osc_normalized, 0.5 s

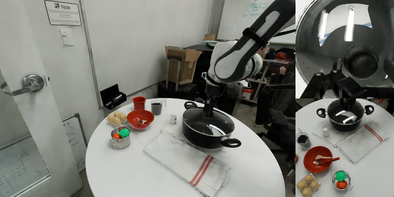R 556 -152 140, 0 1 -100, 4 100 1, 68. Camera 454 509 533, 51 -73 -46, -81 -58 1

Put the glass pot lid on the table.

[0.003, 0.002, 0.003, -0.009, 0.008, -0.002, 0.83]
